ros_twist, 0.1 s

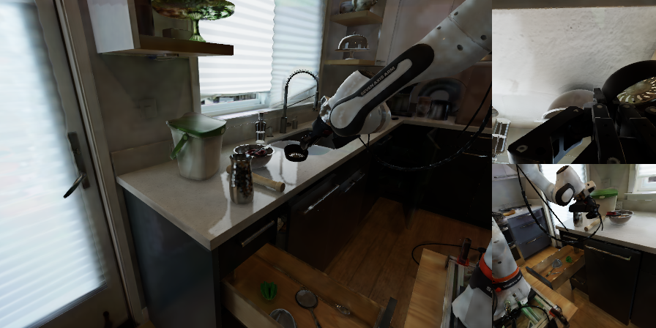R 589 -137 149, 60 -12 -79, 10 99 -8, 8. Camera 170 666 428, 62 -70 -36, -75 -66 1

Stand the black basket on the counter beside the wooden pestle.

twist: {linear: {x: -0.026, y: -0.040, z: -0.015}, angular: {x: 0.09, y: -0.01, z: 0.08}}
gripper: {position: 0.000}
